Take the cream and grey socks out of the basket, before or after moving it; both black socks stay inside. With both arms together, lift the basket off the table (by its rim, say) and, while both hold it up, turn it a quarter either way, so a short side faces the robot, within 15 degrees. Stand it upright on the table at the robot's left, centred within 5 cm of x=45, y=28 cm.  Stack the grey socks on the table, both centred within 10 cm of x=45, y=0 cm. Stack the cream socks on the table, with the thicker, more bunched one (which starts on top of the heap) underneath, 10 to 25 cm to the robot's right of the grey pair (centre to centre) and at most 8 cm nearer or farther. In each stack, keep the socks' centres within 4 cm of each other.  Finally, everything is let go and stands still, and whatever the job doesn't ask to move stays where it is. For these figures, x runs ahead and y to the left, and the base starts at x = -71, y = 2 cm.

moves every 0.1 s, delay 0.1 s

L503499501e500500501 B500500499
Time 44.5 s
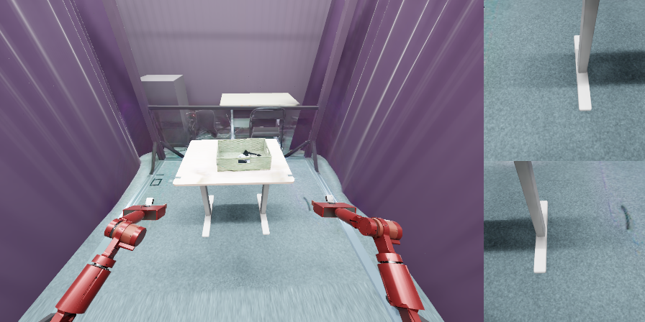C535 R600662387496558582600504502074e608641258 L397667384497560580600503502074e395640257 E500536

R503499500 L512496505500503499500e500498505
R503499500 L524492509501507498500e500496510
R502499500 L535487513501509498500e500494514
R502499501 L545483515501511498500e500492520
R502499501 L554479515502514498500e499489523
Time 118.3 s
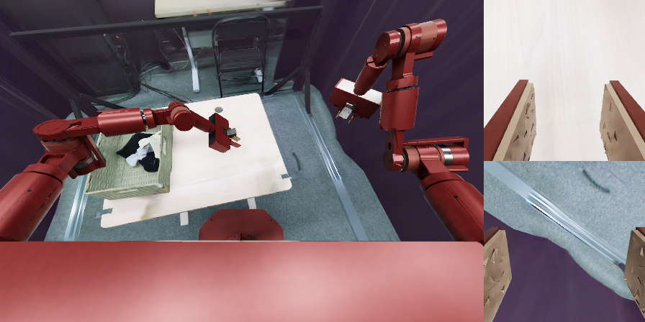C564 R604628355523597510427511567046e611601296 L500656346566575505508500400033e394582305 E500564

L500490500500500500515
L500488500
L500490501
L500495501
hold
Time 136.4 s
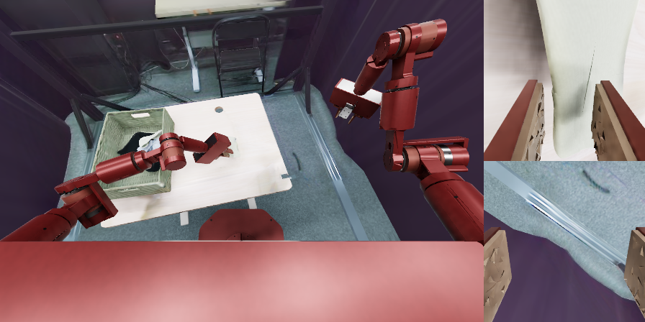C564 R604628355523597510427511567046e611601296 L491665337558577526571436530018e386613281 E500564

L500505500
L500505500
L500505499
L500503499
L501503500
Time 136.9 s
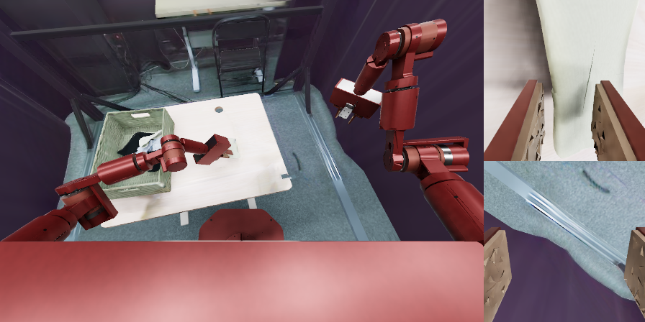C564 R604628355523597510427511567046e611601296 L490667337558577526571436530018e387614280 E500564

L500504500
L500504500
L500503500
L500503499
L500504499
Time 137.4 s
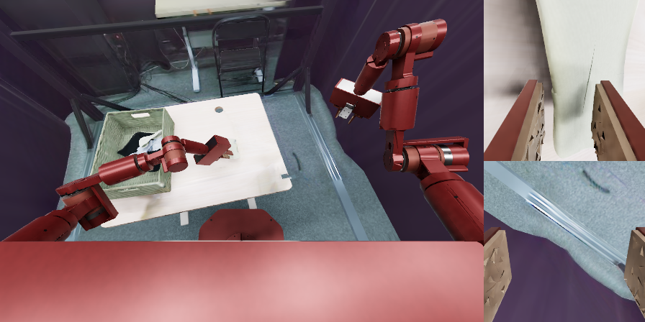C564 R604628355523597510427511567046e611601296 L490669337558577526571436530018e387614280 E500564

L500504500
L500503500
L501503500
L501504500
L500504499
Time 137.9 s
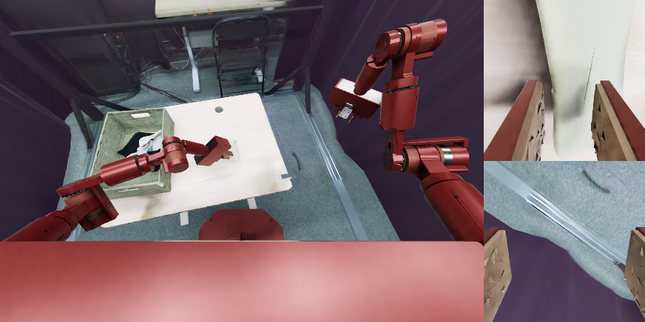C564 R604628355523597510427511567046e611601296 L490670337558577526571436530018e387615279 E500564

L500502499
hold
hold
hold
L500501500500501499514
L500501500500501499513
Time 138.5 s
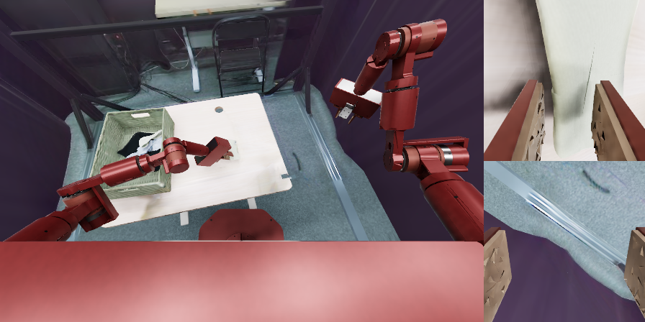C564 R604628355523597510427511567046e611601296 L491671337559577526571436530023e387615279 E500564

hold
hold
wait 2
L497495499500500500506
L495490497500500500506
L496493498
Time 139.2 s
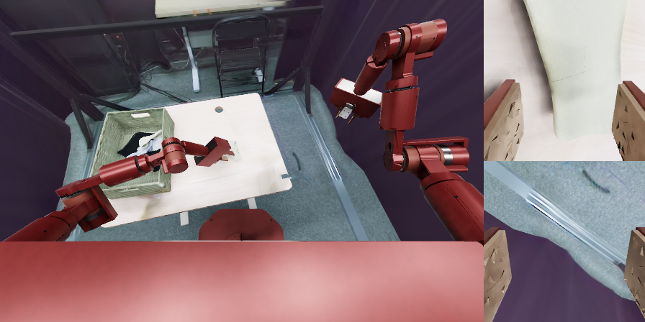C564 R604628355523597510427511567046e611601296 L490670336559577525571436530036e386615279 E500564

L497492499499500500519
L496488498499500500519
L496487499
L496488499
L496488498
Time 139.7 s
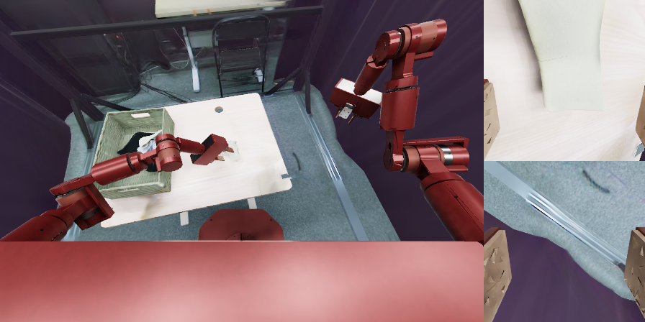C564 R604628355523597510427511567046e611601296 L488664335559577525571436530056e384613280 E500564

L496488498
L496487499
L498492499
hold
hold
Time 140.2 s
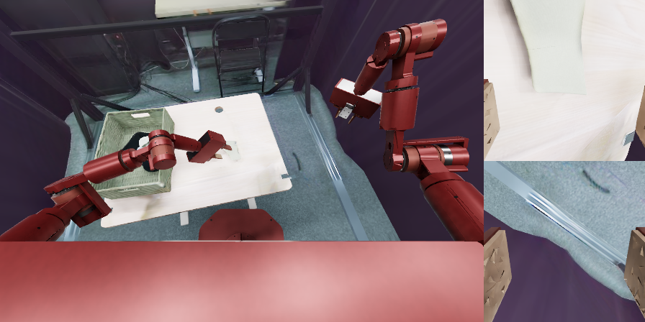C564 R604628355523597510427511567046e611601296 L486658334559577525571436530056e381611281 E500564

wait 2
L492497504501501502500e496497502
L473486511504505506500e485487508
L452472517506509510500e473475513
L440461518507512513500e467466514
L440456513507514513500e467464512
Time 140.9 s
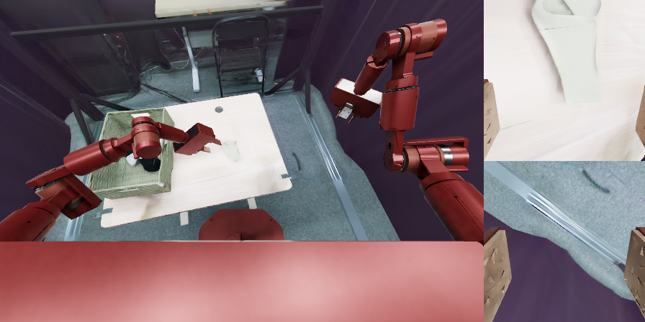C564 R604628355523597510427511567046e611601296 L471650339552582524580443518056e374605284 E500564

L450460507506512510500e471469507
L469474503504507506500e481480503
L488491501501503502500e493493501
L498499500
hold
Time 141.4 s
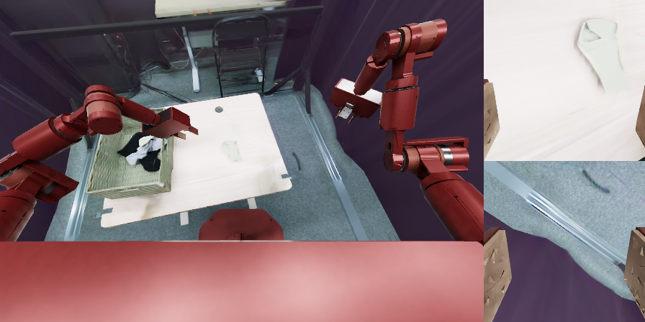C564 R604628355523597510427511567046e611601296 L454636342546586523588453501056e363593287 E500564

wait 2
L497501501501500501500e499500500
L490500505502502503500e496498499
L480499509503505505500e492494499
L470499512505506506500e487492497
L463497514506507508500e484490495
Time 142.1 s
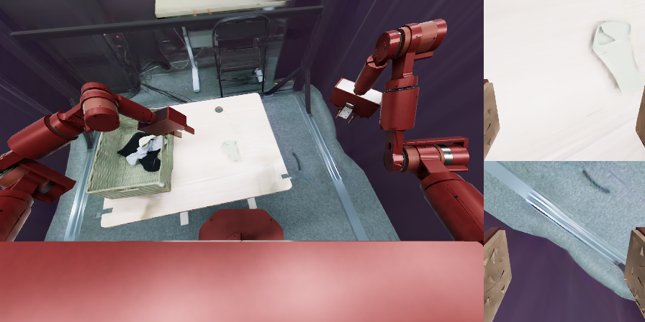C564 R604628355523597510427511567046e611601296 L448636344542587524591458494056e361591287 E500564

L457496515506509510500e484488495
L452494515507510510500e482487493
L449492514507510511500e481486491
L448490513506511511500e482485492
L449489510505511511500e482485491
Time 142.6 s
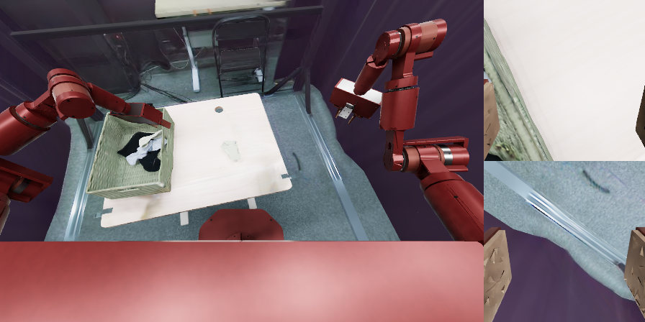C564 R604628355523597510427511567046e611601296 L420632353529591529593481468056e351584282 E500564

L451489508504510510500e484487490
L455489506504509509500e485488490
L462490504503508508500e487489490
L468491502502507506500e490491492
L477493501502505504500e492494493
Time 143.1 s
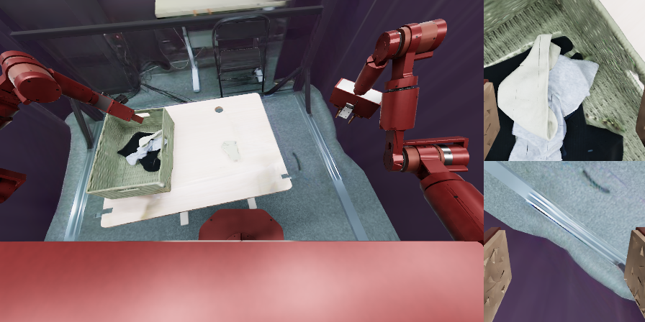C564 R604628355523597510427511567046e611601296 L399626356520593531588497452056e344578278 E500564

L487497500501502502500e496497496
L495499500e499499499
hold
hold
hold
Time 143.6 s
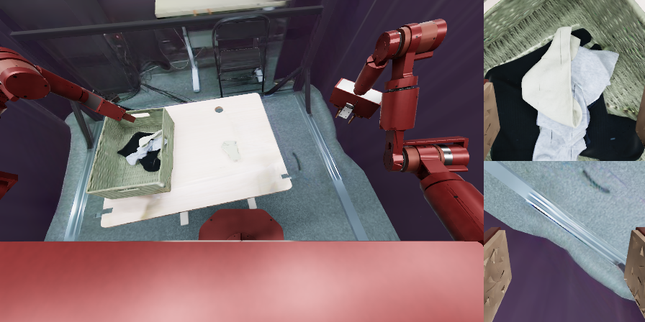C564 R604628355523597510427511567046e611601296 L394625356519593532586500450056e343577278 E500564

hold
L500508502498500501500e503502504
L500527505493500502500e511505512
L500548507488499503500e520510520
L500560506486499504500e526513523
L499560502486499505500e529513523
L499549499488499505500e525511518
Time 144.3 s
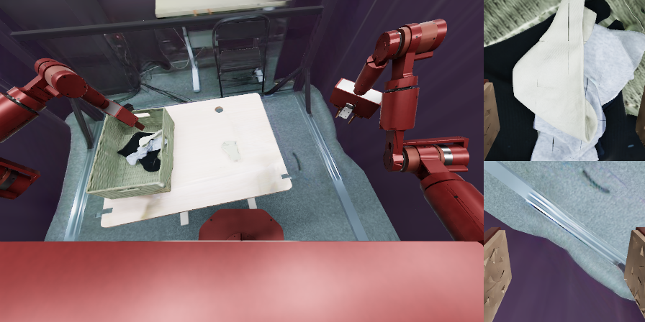C564 R604628355523597510427511567046e611601296 L393645359512598515587497451056e350580284 E500564

L500531498493500503500e517507512
L501512499e506503504
L500503500
hold
hold
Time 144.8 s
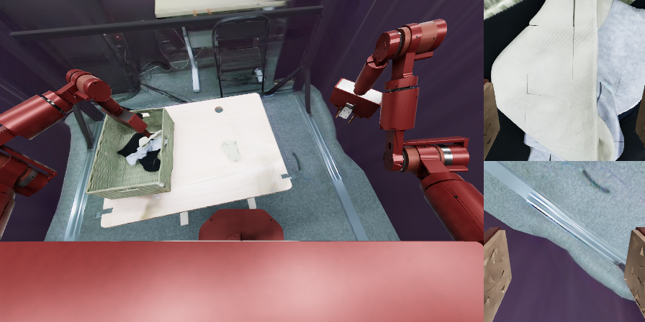C564 R604628355523597510427511567046e611601296 L392656359509599507588496452056e357583289 E500564

hold
L501506501499499500500
L502512503
L502510502
L502510501500499499500
L501513502
L501510502499499499500
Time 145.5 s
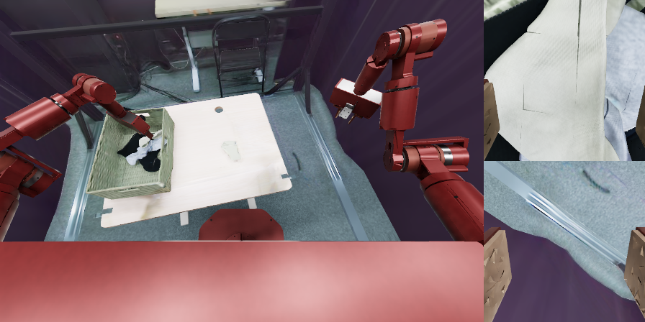C564 R604628355523597510427511567046e611601296 L393662360510599506588494454056e359585289 E500564

L501509501
L501511501
L501509500500499500500
L501508500
L500509500
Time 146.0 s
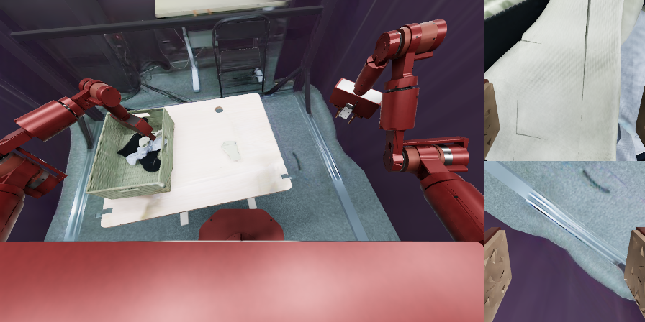C564 R604628355523597510427511567046e611601296 L393666360510599506589494455056e361586290 E500564

L500509500
L500506500
L500505500
L500506500
L500505499
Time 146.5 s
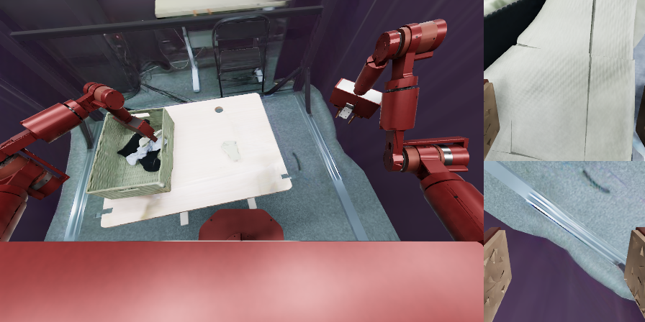C564 R604628355523597510427511567046e611601296 L393669361510599506589493455056e362587290 E500564

L500504500
L500504500500500500460
L500502499500500500460
L499502499499500500469
L498502498499500501479
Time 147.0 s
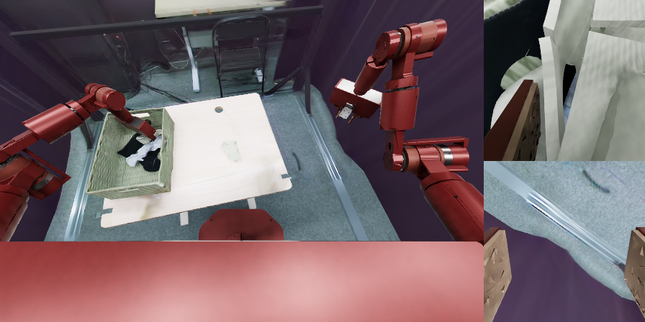C564 R604628355523597510427511567046e611601296 L394670361511599506589493454019e362588290 E500564

L499500498500500500482
L500501499500500500482
L500501499500500500482
L500497499
L500494499
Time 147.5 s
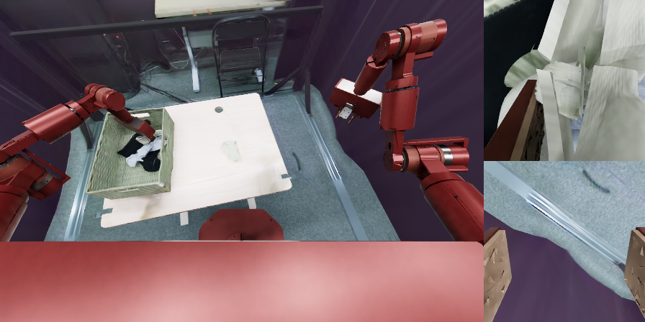C564 R604628355523597510427511567046e611601296 L394670360510599506589493454019e362588290 E500564

L500490500
L500488500
L500492500
L499498500
hold
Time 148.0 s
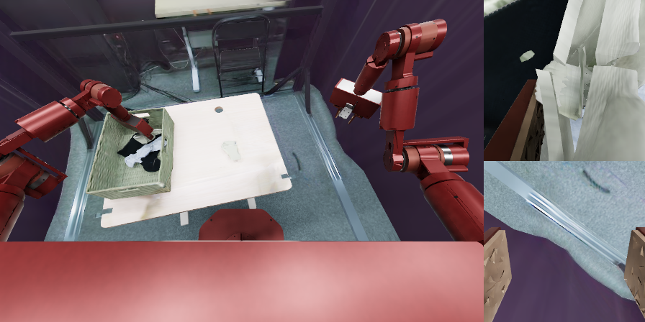C564 R604628355523597510427511567046e611601296 L394666360510599506589494454018e361586290 E500564

hold
hold
L500494499
L499489498
L499487498
L499488498
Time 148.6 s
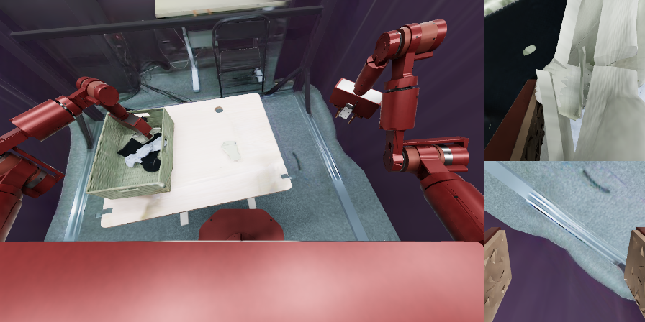C564 R604628355523597510427511567046e611601296 L393662359510599506589494454018e359585289 E500564

L499488498
L498487498
L498487498
L499488498
L499494499
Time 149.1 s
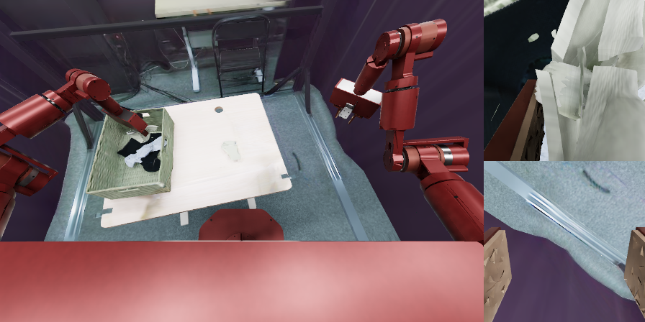C564 R604628355523597510427511567046e611601296 L393656358510599506589494454018e357583289 E500564

hold
hold
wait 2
L499482500e498492502
L496442499499499500490e491475504
L492415495e487464504
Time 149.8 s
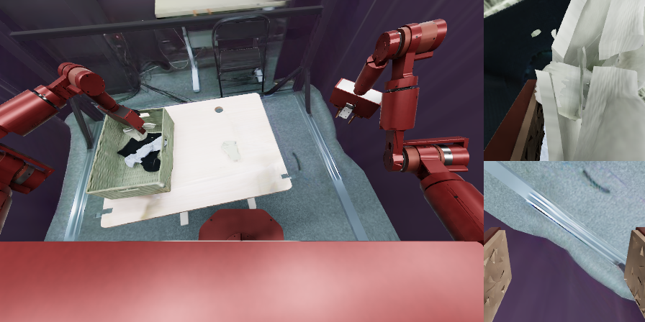C564 R604628355523597510427511567046e611601296 L392643358510599505589493455018e355578289 E500564

L492430493e488470501
L496470497e494487499
L499495500
hold
hold
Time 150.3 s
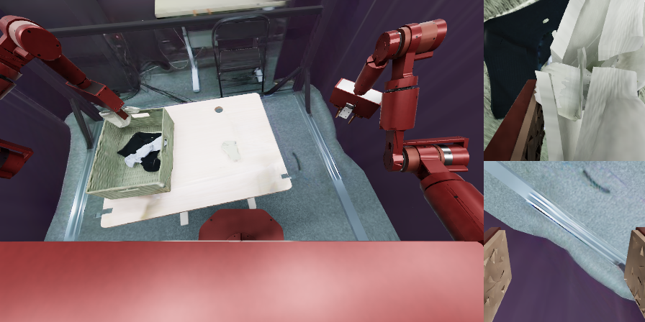C564 R604628355523597510427511567046e611601296 L390625356510599506589493455018e354569291 E500564

hold
L515501502501502501490e507501506
L551502506501506502490e526501520
L588502506501509503490e547500534
L605501500503511504490e559498537
L597499493503511503490e557497529
L565498493502508502490e540498518
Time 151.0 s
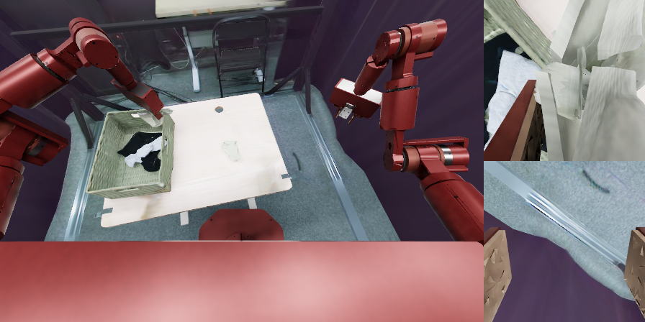C564 R604628355523597510427511568046e611601296 L433626356506600508582499442018e372569303 E500564

L525499497501504501490e516499507
L504501499
hold
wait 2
L510509501e509503502
L538530502499503501490e533509507
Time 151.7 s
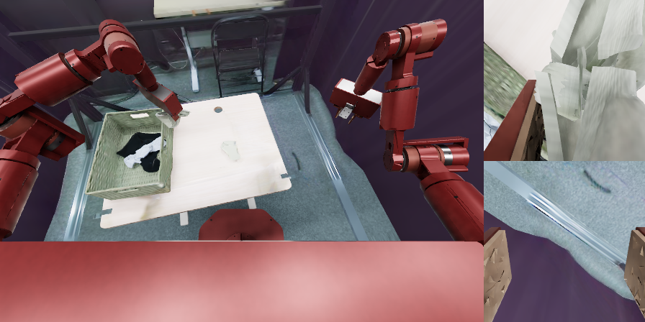C564 R604628355523597510427511567046e611601296 L439626355505599509580501440018e383569306 E500564

L567553501499507502490e561515510
L584564496500509503490e578519505
L586562490503510504490e583519497
L575548487504510503490e571516491
L548527491503506501490e545509491
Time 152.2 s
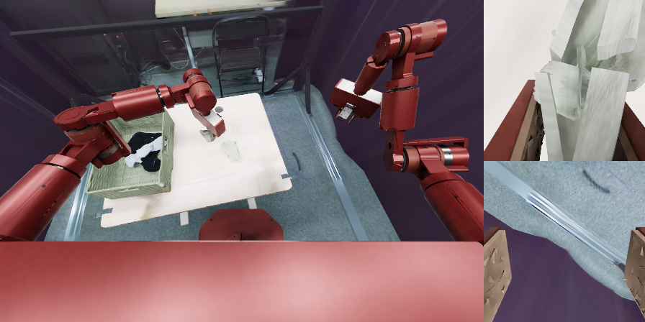C564 R604628355523597510427511568046e611601296 L480656353501599511570507428018e414577308 E500564

L520509496e517504496
L503502499
hold
hold
hold
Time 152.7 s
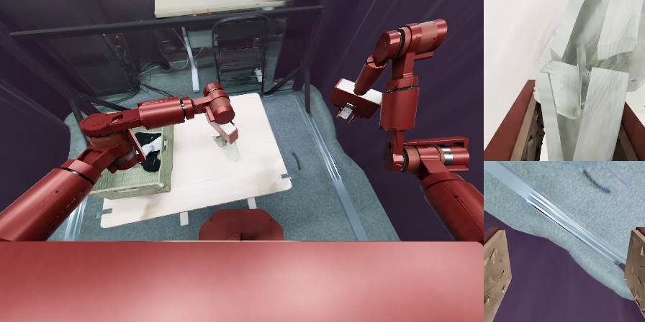C564 R604628355523597510427511567046e611601296 L485658352501599513568508427018e423579306 E500564

hold
L501504499
L503508497
L503509496
L503508497
L503507498
L502505498
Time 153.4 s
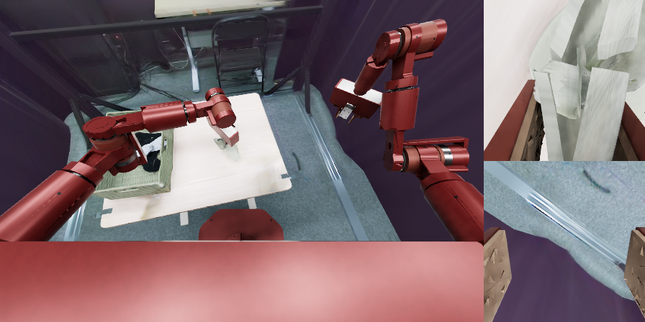C564 R604628355523597510427511567046e611601296 L485662351501599513568508428018e424580305 E500564

L502504497
L503505497
L503505497
L502504497
L502503498e500496502
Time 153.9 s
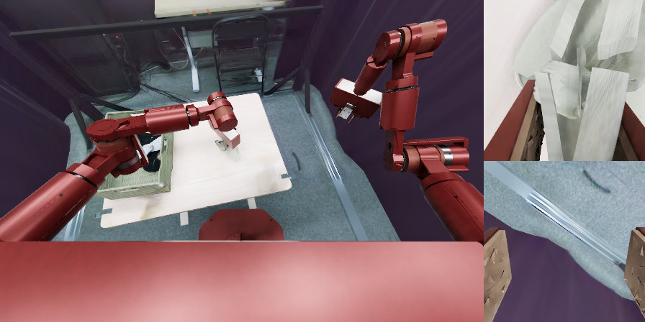C564 R604628355523597510427511567046e611601296 L486664350501599513569508428018e425581304 E500564

L502503498e501495502
L501502499
L501503498
L502503498
L502502499
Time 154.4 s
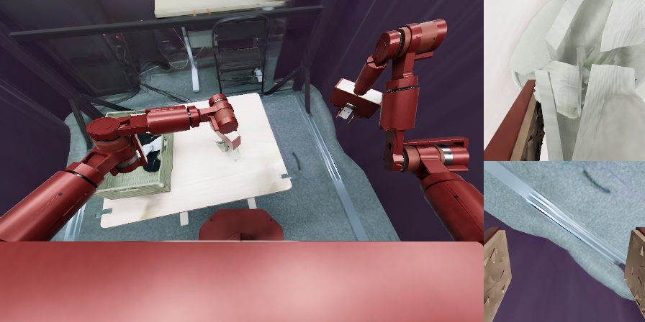C564 R604628355523597510427511567046e611601296 L487665349501599513568509428018e426581304 E500564

L501502498
L502503497
L502503498
L502504497
L502504497
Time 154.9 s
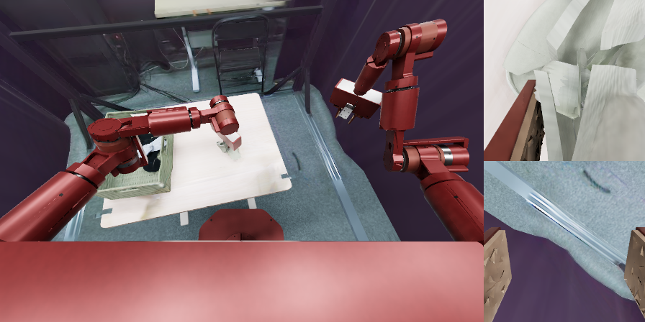C564 R604628355523597510427511567046e611601296 L488666349501599513568509428018e426581304 E500564

L502503497
L502503497
L501502498
Le500496502
Le500496502
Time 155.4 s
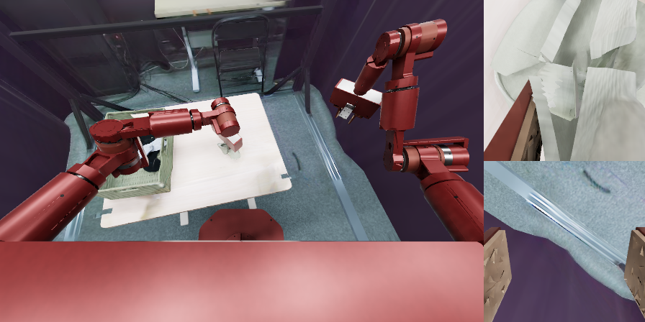C564 R604628355523597510427511567046e611601296 L489667348501599513568509428018e427581304 E500564

hold
hold
hold
hold
L500501500500500500529
L500501500500500500529
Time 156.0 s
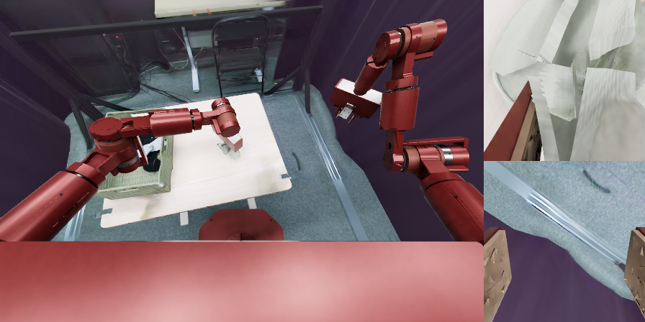C564 R604628355523597510427511567046e611601296 L489667348501599513568509428033e427581304 E500564

L500501500500500500513
hold
hold
hold
L503500497500500500524
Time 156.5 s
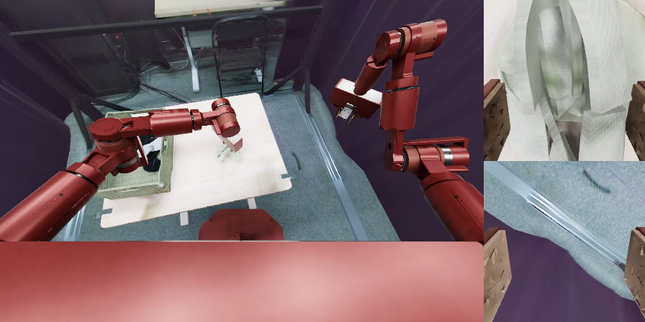C564 R604628355523597510427511567046e611601296 L489667348501599513568509428047e427581304 E500564

L506500494500500500524
L504495496
L501489499
L500487500
L500492500
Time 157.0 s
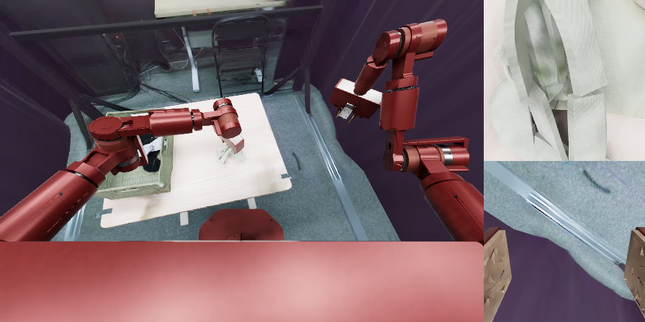C564 R604628355523597510427511567046e611601296 L490664346501599513568509427071e427579305 E500564

L500492500500500500492
L499488500500500500492
L500486501
L500487500
L500487500
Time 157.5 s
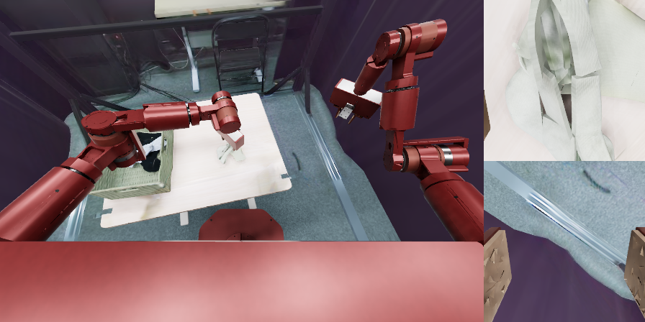C564 R604628355523597510427511567046e611601296 L490658346501599513568509427064e426576306 E500564

L500490501
L500496500e499493503
Le499495502
hold
hold
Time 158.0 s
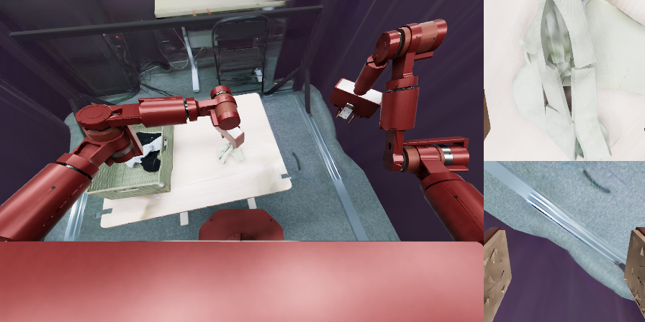C564 R604628355523597510427511567046e611601296 L490655346501599513568509428064e425573307 E500564

hold
L499501499499500499493
L498501499498500499493
L497501499498500499500
L497501498
L497501498499500498500
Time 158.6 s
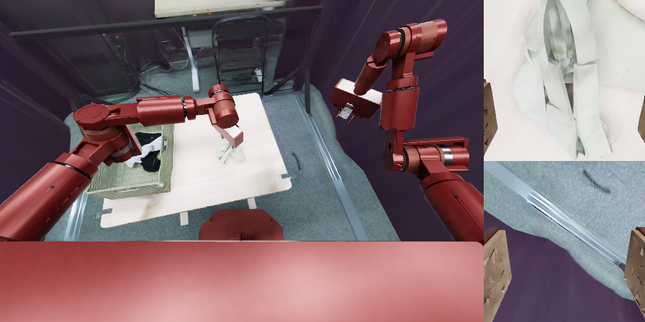C564 R604628355523597510427511567046e611601296 L489655346502599511569507428058e424573307 E500564

L498501498498500498500
L497501498498500498500
L497501497
L497501498498500498500
L498501498498500498500
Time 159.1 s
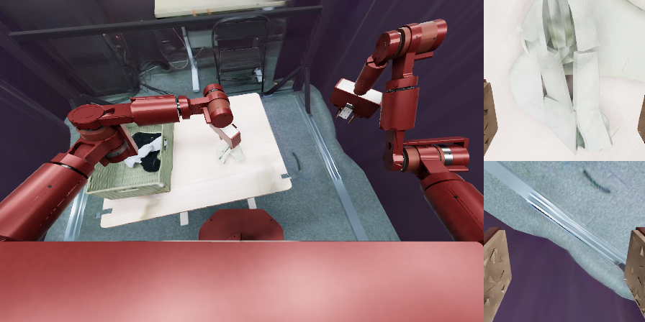C564 R604628355523597510427511567046e611601296 L488655344505599509568503427058e420574308 E500564

L498501499
hold
hold
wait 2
L501506498500500498500
L502512497500500497500
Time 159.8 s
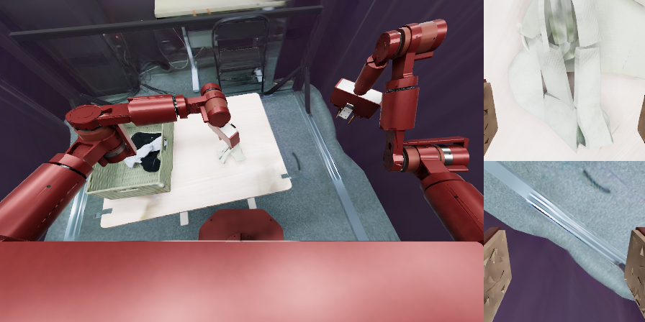C564 R604628355523597510427511567046e611601296 L488656344508599508569500427057e418575308 E500564

L501514497501500497500
L500509498
L500509499500500498500
L501513499501500496500
L500515498501500496500
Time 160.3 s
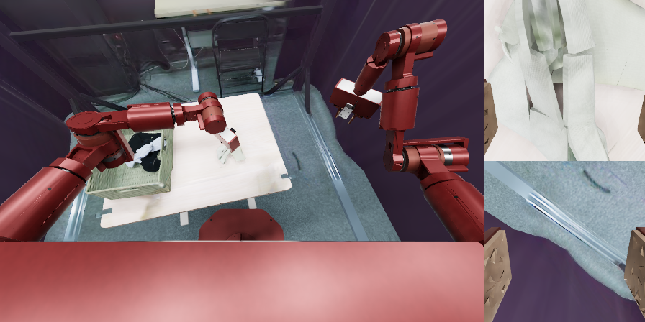C564 R604628355523597510427511567046e611601296 L488661343513599509569498427057e415579307 E500564

L499509499
L500509499
L500512499
L500512499
L500509499
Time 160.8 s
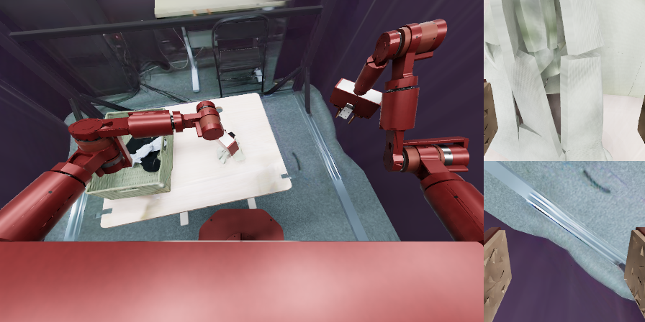C564 R604628355523597510427511567046e611601296 L488667343515598510569496427057e413583306 E500564

L500507499
L500506500
L500505500
L500504500
L500503500500500500460
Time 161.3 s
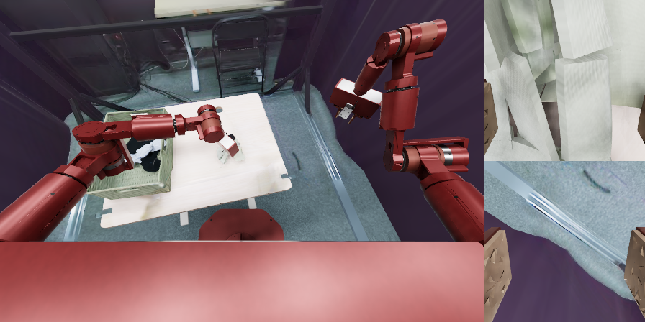C564 R604628355523597510427511567046e611601296 L488670343515598510569496427057e414585305 E500564

L500502499500500500460
L500500499500500500467
L499501500500500500469
L499501500500500500470
L500501500500500500470
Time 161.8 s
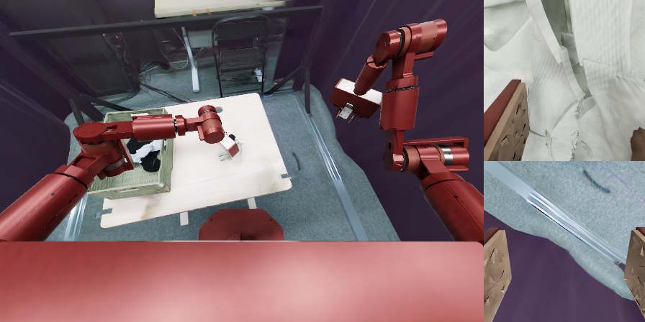C564 R604628355523597510427511567046e611601296 L489671343515598510568497427031e414585305 E500564

L500497499
L500492499
L500489500498500503472
L499488500497500506478
L500487500497500506480
